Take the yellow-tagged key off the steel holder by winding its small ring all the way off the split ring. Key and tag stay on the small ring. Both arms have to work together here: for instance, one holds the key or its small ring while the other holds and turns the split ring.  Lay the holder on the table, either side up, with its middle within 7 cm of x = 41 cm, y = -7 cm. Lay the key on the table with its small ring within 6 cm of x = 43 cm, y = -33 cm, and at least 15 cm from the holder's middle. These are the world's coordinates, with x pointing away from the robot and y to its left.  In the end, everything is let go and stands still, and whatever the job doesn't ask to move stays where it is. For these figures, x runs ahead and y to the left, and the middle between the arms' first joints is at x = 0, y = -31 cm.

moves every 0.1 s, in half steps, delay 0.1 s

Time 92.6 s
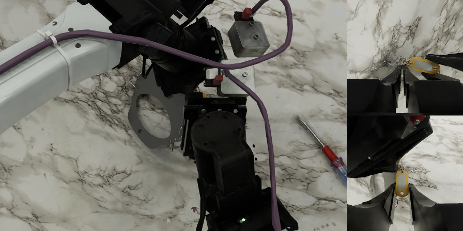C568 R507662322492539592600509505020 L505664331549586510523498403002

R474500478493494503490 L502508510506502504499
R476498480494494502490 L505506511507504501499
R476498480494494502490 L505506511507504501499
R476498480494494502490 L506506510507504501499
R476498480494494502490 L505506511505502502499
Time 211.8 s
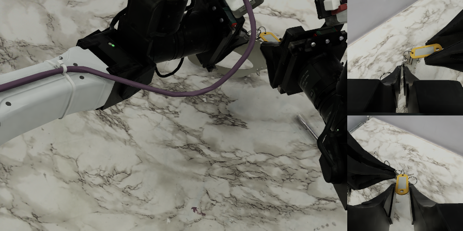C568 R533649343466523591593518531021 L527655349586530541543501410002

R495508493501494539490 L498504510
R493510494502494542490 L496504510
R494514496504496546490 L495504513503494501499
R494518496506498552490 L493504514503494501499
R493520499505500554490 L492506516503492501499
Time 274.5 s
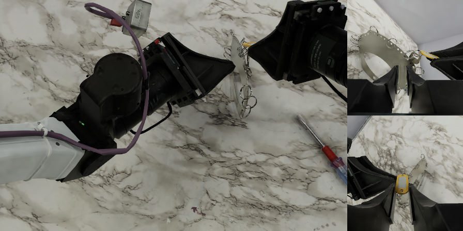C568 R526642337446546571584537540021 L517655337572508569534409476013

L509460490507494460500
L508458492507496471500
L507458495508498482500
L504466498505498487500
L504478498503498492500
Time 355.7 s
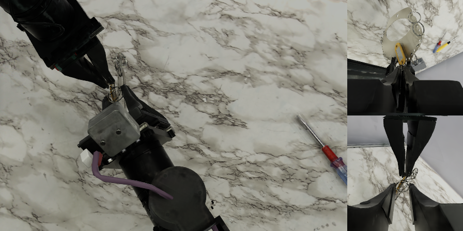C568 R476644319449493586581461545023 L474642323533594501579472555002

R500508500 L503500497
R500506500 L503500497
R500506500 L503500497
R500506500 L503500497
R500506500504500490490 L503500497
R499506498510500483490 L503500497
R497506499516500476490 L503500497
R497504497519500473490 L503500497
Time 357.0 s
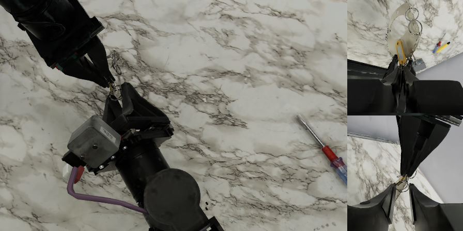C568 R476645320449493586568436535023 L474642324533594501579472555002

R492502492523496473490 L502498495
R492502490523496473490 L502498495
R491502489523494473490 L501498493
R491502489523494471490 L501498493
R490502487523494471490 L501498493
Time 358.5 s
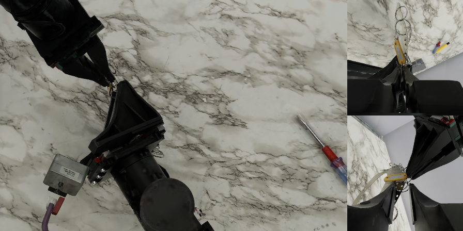C568 R476646320447491584537408513023 L474642324533594501579472555002

R492502490501492502490 L500500496
R492502492
R494502496
R497502497
R497502497 L503498503
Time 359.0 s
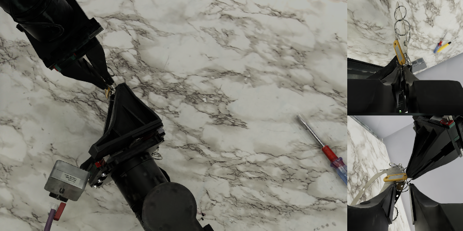C568 R475646319445489583537408513023 L474642323532595500579473555002

R497502497 L503498503
L503498503
L503498503
L503498503
L503498503
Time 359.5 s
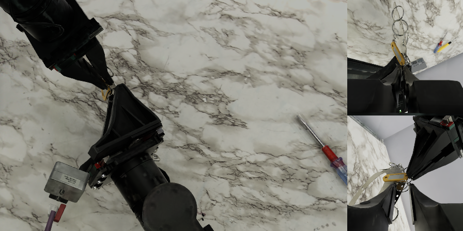C568 R475646319444489582537408513023 L474642323532595500579473555002

L503498503
L503498503
L503498503
L503498503
L502498504
R499502503499502503506 L502498504
R499502503497502503500 L503498503
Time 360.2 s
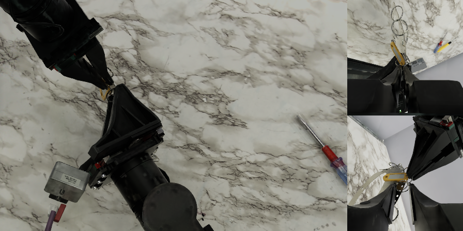C568 R475646319444489582538408514023 L474642323532595500579473555002

R498502505496502506500
R496504506494502507500
R497504508494502507500
R495504509492502508500
R495504509494502507514
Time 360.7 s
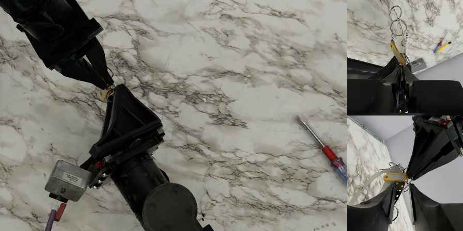C568 R475646319444489582541410516024 L474642323533595500579473555002

R495504509495502504500
R495502509496502502496
R497484508503502503487 L495502487
R497460508511502506490 L489504479489500505499
R497456508514502507500 L490506476489500505499
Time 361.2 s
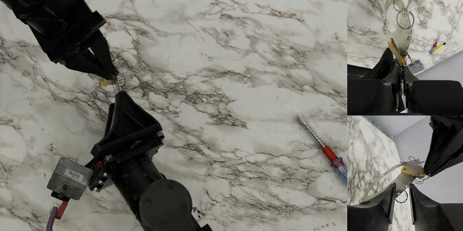C568 R474652319444496583539411523023 L476641326535594506578468553002

R499456507514502507500 L491506478489500505499
R499456507514502507500 L492506480491500504499
R500464506511502506505 L493506483493500503499
R502474504508502503505 L495506489494500502499
R503486501 L497506493
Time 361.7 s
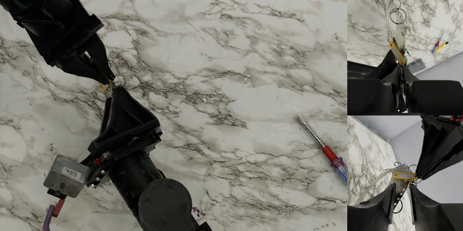C568 R474648320444491582542411519027 L475641324534594503579470554002

R503492501 L498508496
R503494501 L499508498
R503492501 L500508500
R504492500500500504507 L500508500
R506492498495500509507 L500508500
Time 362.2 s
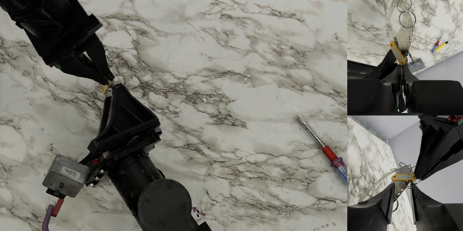C568 R474648320444491583542411519028 L474641324534594503578470555002

R507492497493500514505 L498506501
R510490494491500519500 L497506499
R512488493482500529500 L497504499
R515488489475502539500
R517486489469502545500
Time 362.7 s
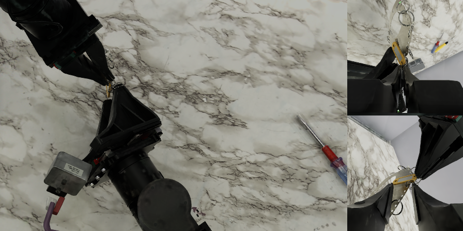C568 R473649320445491583550417525033 L474642324534594502578470555002

R520484485466502549500
R521488487462502550500
R523490488461500551500
R520498490458498550500
R518504490457496548500
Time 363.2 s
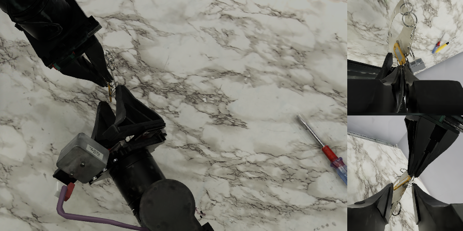C568 R474645318447490584570439537033 L474642324533594502578472555002

R518510492455494547500 L503500503
R516516491455492547500 L504498505
R513516490452490546500 L503498503
R510514487453488548500 L503498503
R507510486455488547500 L503498503
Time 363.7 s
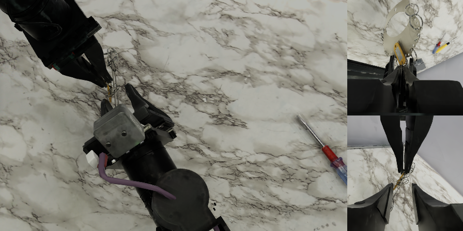C568 R476646320449493585583473548033 L474642324533594502578472555002

R505506487455488547500
R505504487455488547500
R504502488455486549500
R504496488457486548500
R502492488458488550500
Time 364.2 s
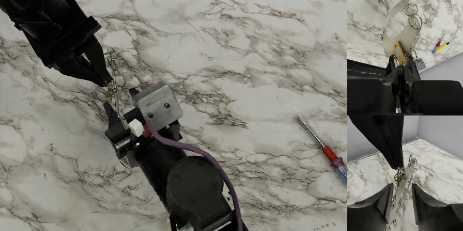C568 R477648320447497585585504553033 L474642324533594502578471555002

R502488488460488549500
R502484488461488551500
R502482490461488551500
R502482490461488551500
R501482491470488536500
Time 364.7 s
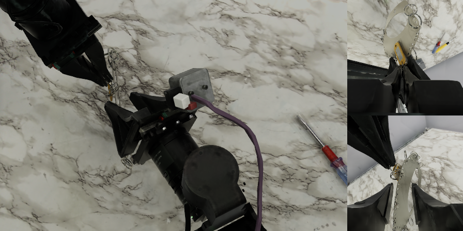C568 R478648320445499583577537552033 L474642324533594502578471555002

R498486490478490524500
R497490488486492512500
R497492488490494506500
R500494489491494504500
R501492491493494503500
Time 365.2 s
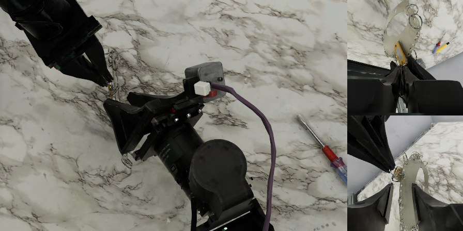C568 R478648319443500582572548550033 L474642324533594502578471555002

R501490493494496502500
R503486497
R504490498
R502496499
hold
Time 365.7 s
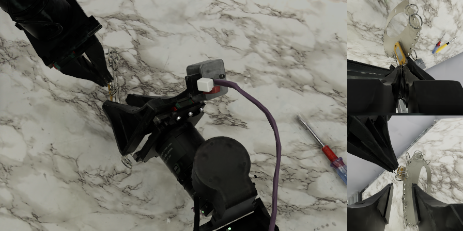C568 R478646318441501581570550551033 L474642324533594502578471555002

R500504500
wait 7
R500502504500492504500
R500500506499482507500
R499498509498474512500
R496500510499470513500
R488512507495466513500
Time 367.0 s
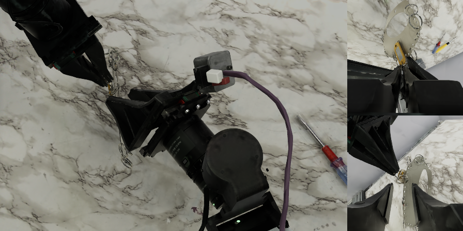C568 R480642320435497576563553557033 L474642324533594502578471555002

R481526501492464512500
R478526500493470509500
R479522502494480507500
R477520503497488503500
R479520507496492502500
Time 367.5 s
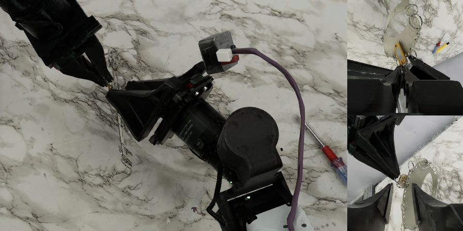C568 R478642322426494567553556563033 L474642324533594502578471555002

R480524510496494502500
R480528510496496500500
R482532508494496500500
R484534504493496499500
R486534502493496499500
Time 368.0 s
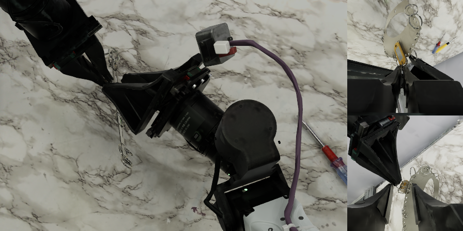C568 R477641323426493567553556564033 L474642324533594502578471555002

R485534500493496499500
R487536499493496499500
R487536499493496499500
R487534499493496499500
R491522499
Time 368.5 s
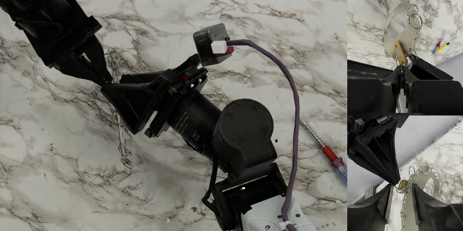C568 R476643323425494566552557564033 L474642324532595502579472555002

R493516499 L503500497
R497508499
R503496501
R505492502
R505492502
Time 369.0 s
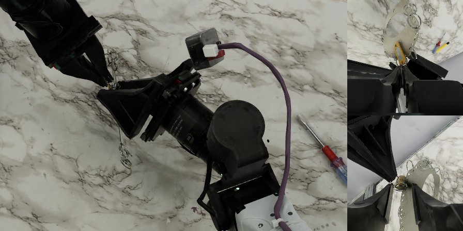C568 R475646323424496565551558563033 L474642324533594502579471555002

R505492502
R505492502
R504492500
R504492500
R504492500
R504492500
R502492499
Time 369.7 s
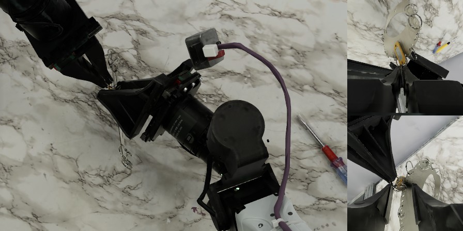C568 R475646323424496565551558563033 L474642324533594501579472555002

R502492499 L501496502
R499494498 L501496502
R502492499 L501496502
R500492500 L501496502
R501492497
R500490494
R501488493 L499496503
R502490490 L499496503
R503496492500500500493
R503504492497500499493
R504512494497502499494
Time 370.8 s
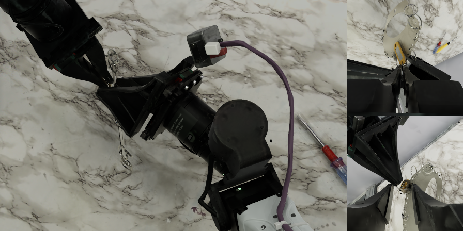C568 R475643322424494565551557565028 L474642324533594501579471555002

R502512495
R502512495
R505512496
R503510497497500499495
R502506499500500500495
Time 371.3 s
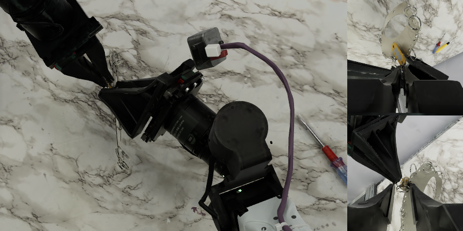C568 R475645322424496565552558563025 L474642324533594502579471555002

hold
hold
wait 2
R500500500500500500492
R500502500500500500492
R500502500500500500492
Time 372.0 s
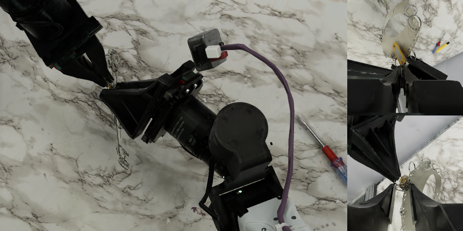C568 R475644322425495565551558564024 L474642324533594502579471555002

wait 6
R499500498506502493490
R499500498513506484490
R499500498519508477490
R499500498523512471490
R499500498524512468490
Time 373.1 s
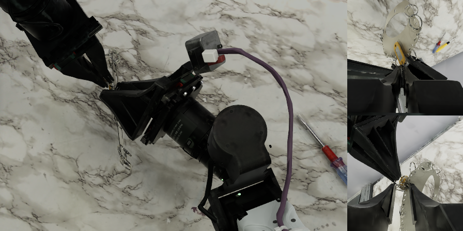C568 R475644322426495567556550566024 L474642324533594501579472555002

R499500498524512468490
R499500498523512467490
R497500499523510467490
R497500499523510467490
R497498497523510467490
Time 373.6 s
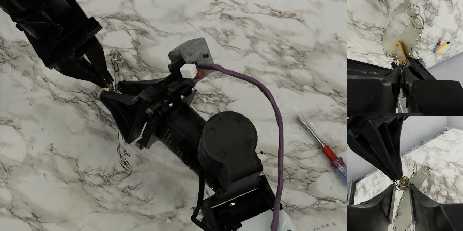C568 R475644322430498571567530568024 L474642324533594501579472555002

R497498497523510467490
R496498495523510467490
R496498495522510465490
R496498495522510465490
R498498494522510465490
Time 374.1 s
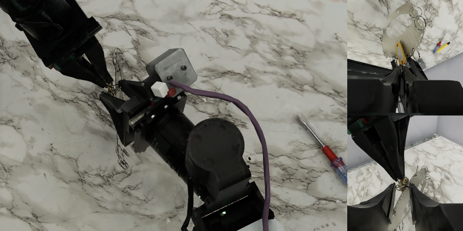C568 R475644321434501575575506566024 L474642324533594501579472555002

R498498494522508465490
R498498494522508465490
R496498495522508465490
R496498495522508465490
R498498496521508463490
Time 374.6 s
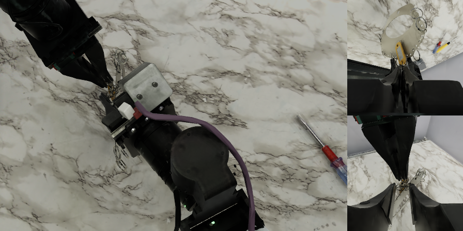C568 R475644321438502578577485562024 L474642324533594501579472555002

R498498494514506472490
R498498494509504481490
R498498494504502490490
R496498495501500493490
R496498495
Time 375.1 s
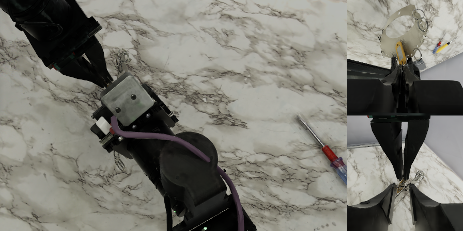C568 R475644321440503580577473559024 L474642324533594501579472555002

R496498495
R496498495
R496498495
R494500496
R495500498
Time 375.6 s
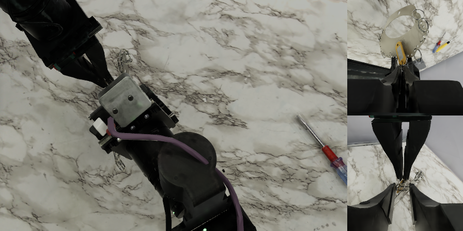C568 R475644321441504581577472558024 L474642323534594501579471555002

R495500498
R495500498
hold
R496500500
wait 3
R497500499507500491490
R495500498515500483490
R495500498520500474490
R495500498523500471490
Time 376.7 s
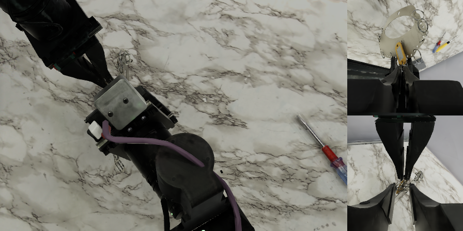C568 R474644320441505580574463557024 L474642324533594501579472555002

R497500499526502470490
R500500500526502470490
R500502500528502469490
R503504501528502469490
R505504502530504468490
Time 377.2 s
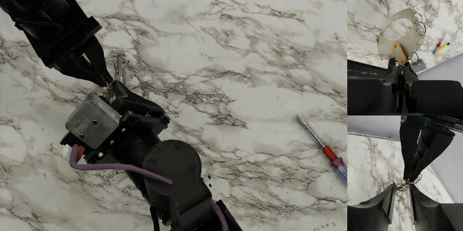C568 R473644320441506580565445552024 L474642324532595502579472555002

R505506502530504468490
R505506502530504468490
R503506501531504470490
R501508502531502470490
R499510503531502470490
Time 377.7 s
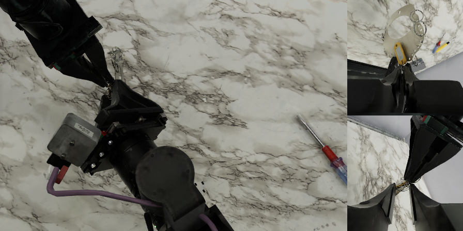C568 R474644320442506581553427543024 L474642324534594501579471555002

R496510502533502469490
R496512502533502469490 L498504501
R494512502533500469490 L499504503
R494512500533500469490 L499504503
R494512500526500478490 L501504502
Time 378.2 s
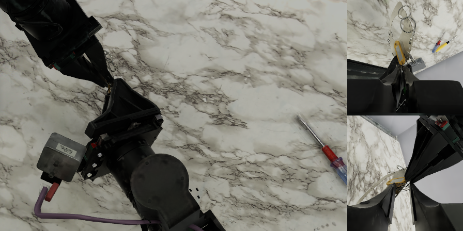C568 R474644320444506582536412530024 L474641324534594502579471555002

R493510499519500488490
R493510499513500495490
R493510499510498498490
R493510499509498501490
R493510499509498501490
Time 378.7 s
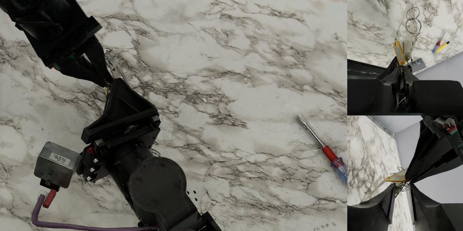C568 R474644320444504583532409526024 L474642324533594502579471555002

R493508499507498501490
R493508499
R495506498
R495506498
R497506497
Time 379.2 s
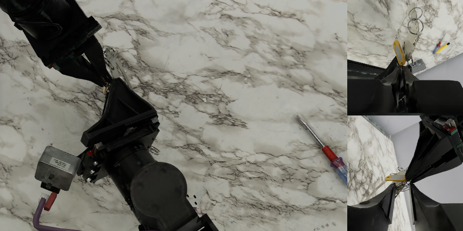C568 R474644320444501583532408523024 L474642324532595502579472555002

R497506497
R497506497
R497506497
R497506497
R497506497
R497506497
R497504499
R497504499
R497504499
R497504499
R497504499
R497504499
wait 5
R497502499496500506507
R498502501493500509500
R498502501493500509514
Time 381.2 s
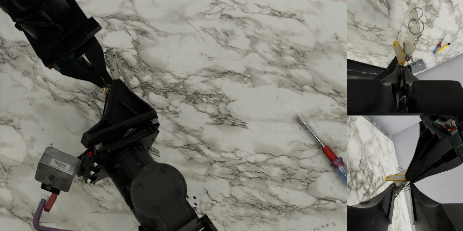C568 R474645320444502583533409524025 L474642324532595501579473555002

R498502501494500507500
R498500501496500506496
R502496504498500505488 L498498496
R502498504498500505490 L498498496
L499496498
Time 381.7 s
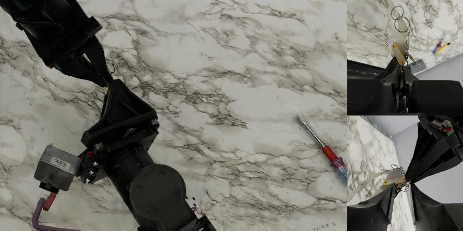C568 R473645320444501583536410525026 L474642324532595501579472555002

R499504503 L501496497
L501496497
R501504502 L501496497
R501504502 L499496498
L501496497
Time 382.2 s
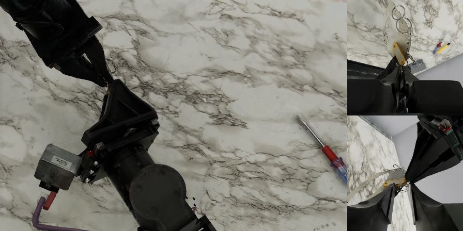C568 R473645320444501583537411525026 L474642324532595501579472555002

L501496497
L501496497
R502504499494498502508 L499496498
R502504495492498508508 L500496496
R506502493489500511506 L500498496
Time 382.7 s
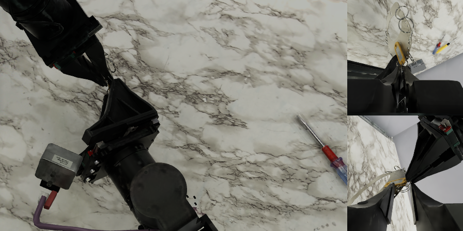C568 R473645320443502582537411528034 L474642324533594502579472555002

R510496492489500515500 L500498496
R513496490482502525500 L500498496
R514496488474502532500 L500498496
R516498487469502539500 L500498496
R520498485466502542500 L500498496
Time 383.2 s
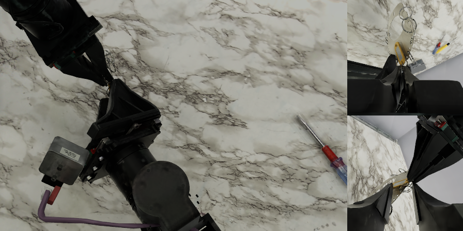C568 R473645319442501581551423538034 L474642324533594502579472555002

R521500487466502542500 L498498496
R521502489464502543500 L498498496
R524502490464504543500 L497498497
R525504492464504543500 L497500497
R526506494461504542500 L497500497
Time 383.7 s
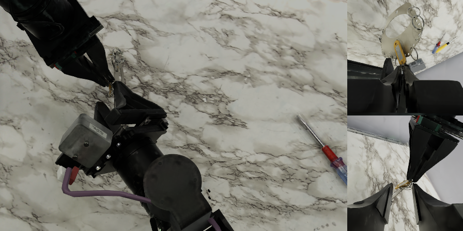C568 R473644318439501579565444551034 L474642324533594501579471555002

R526506496461504542500 L496500500
R526506496461504542500 L496500500
R527502497464504543500 L496500500
R525494498466504544500 L494500500
R529484503469506545500 L494504502
